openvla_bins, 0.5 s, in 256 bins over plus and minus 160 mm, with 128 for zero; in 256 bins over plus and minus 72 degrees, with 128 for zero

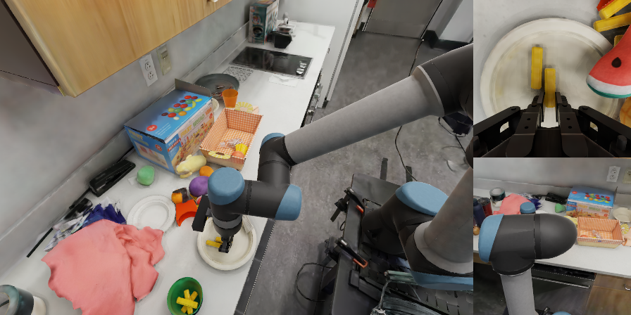R -23 246 667, 0 67 74, 18 -73 66, 13. Camera 685, 0 -67 -74

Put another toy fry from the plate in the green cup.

105 117 48 127 133 125 1
